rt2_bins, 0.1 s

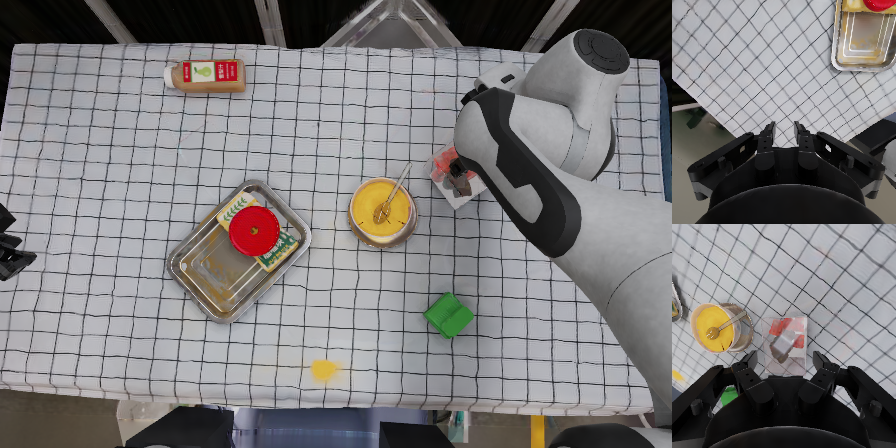R 617 -283 110, -9 14 -98, 59 -79 -17, 85. L 397 468 170, 0 0 -100, -64 -77 0, 30. Camera 347 -50 911, 17 1 -99, 7 -100 0

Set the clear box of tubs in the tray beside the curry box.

0 128 128 128 128 128 128 1 128 128 128 128 128 128 164
